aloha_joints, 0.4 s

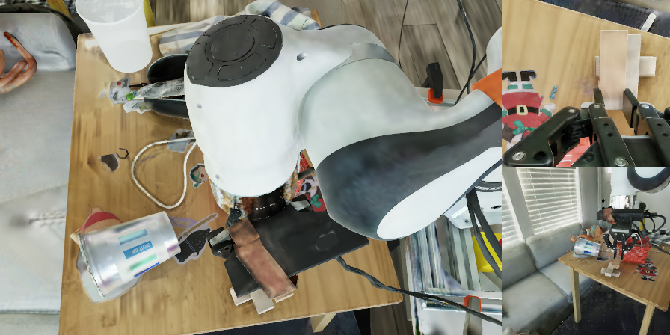R joints 14 -12 12 -133 13 119 84, 404 241 74, -10 15 -98, 90 44 -2, 24. Camera 414 391 625, 3 -45 -89, -100 -6 0
[0.245, -0.206, 0.207, -2.318, 0.224, 2.074, 1.458, 0.28]

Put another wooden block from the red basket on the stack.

[0.244, -0.122, 0.212, -2.256, 0.206, 2.093, 1.467, 0.00]
